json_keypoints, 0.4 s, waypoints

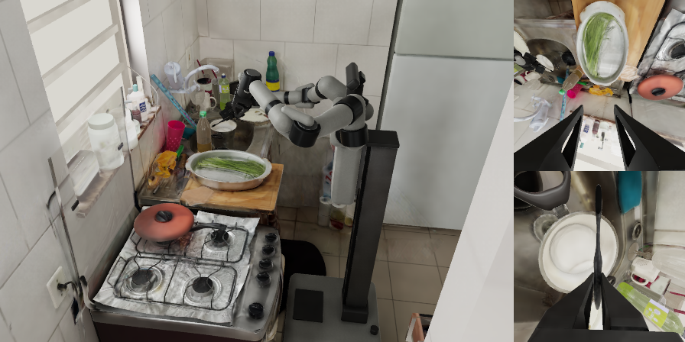R 586 -528 74, 58 -25 -78, 66 -42 63, 11. L 419 22 407, 31 -24 -92, 0 97 -25, 47. Camera 124 1577 1203, 12 -82 -56, -99 -14 0
{"right": {"points": [516.8, -498.8, 167.4, 576.2, -522.0, 64.6, 596.7, -534.9, 84.0]}, "left": {"points": [381.8, 50.5, 517.7, 419.5, 54.6, 398.9, 419.5, -10.5, 415.7]}}

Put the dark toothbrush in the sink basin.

{"right": {"points": [518.0, -500.4, 159.0, 581.7, -525.9, 60.0, 594.8, -534.2, 72.6]}, "left": {"points": [382.3, 51.3, 516.6, 419.7, 55.3, 397.7, 419.8, -10.5, 415.0]}}
